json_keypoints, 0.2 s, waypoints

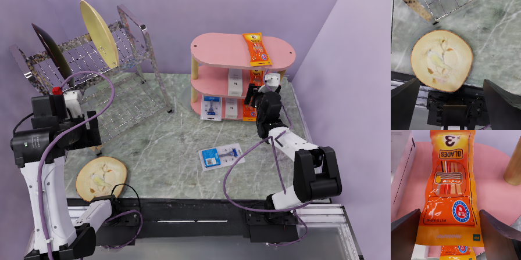R 461 -273 215, 99 -8 -12, -8 -100 0, 70. L 174 338 316, 62 11 -78, 17 -99 0, 77. Camera -172 13 941, 52 -2 -85, -1 -100 2
{"right": {"points": [342.1, -263.6, 228.7, 464.4, -227.9, 214.8, 457.5, -317.6, 214.7]}, "left": {"points": [99.9, 324.7, 409.0, 182.5, 289.8, 315.6, 166.0, 385.5, 315.7]}}

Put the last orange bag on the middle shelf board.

{"right": {"points": [342.3, -263.6, 229.2, 464.0, -235.4, 214.8, 458.2, -310.1, 214.9]}, "left": {"points": [99.4, 325.6, 408.6, 182.2, 289.7, 315.7, 166.3, 385.8, 315.4]}}
